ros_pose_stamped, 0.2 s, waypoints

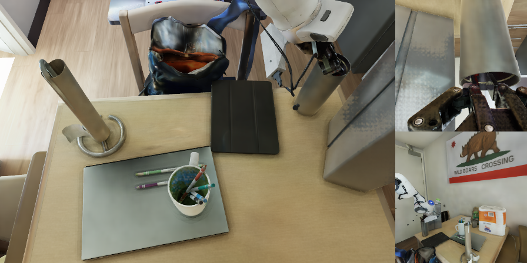R 615 340 190, 6 69 -72, -100 8 0, 19. Camera 1013 -17 667, -45 2 -89, 6 100 -1
pose: {position: {x: 0.6151, y: 0.3401, z: 0.1897}, orientation: {x: -0.628, y: 0.681, z: 0.255, w: 0.276}}
gripper: {position: 0.0190}

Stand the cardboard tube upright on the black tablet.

pose: {position: {x: 0.6160, y: 0.3406, z: 0.1901}, orientation: {x: -0.628, y: 0.682, z: 0.256, w: 0.275}}
gripper: {position: 0.0197}
